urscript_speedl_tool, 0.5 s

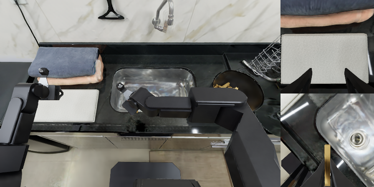R -50 636 275, -26 94 23, 66 0 75, 10. L -425 616 332, 0 91 42, 100 0 -2, 59. Camera 931, -1 88 47, 100 1 0

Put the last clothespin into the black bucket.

speedl(in_tool([-0.069, 0.143, -0.173, -0.09, -0.01, 0.22]), a=5) # right
rq_move(255) # right
speedl(in_tool([0.000, 0.000, 0.000, 0.00, 0.00, 0.00]), a=5) # left
rq_move(103) # left
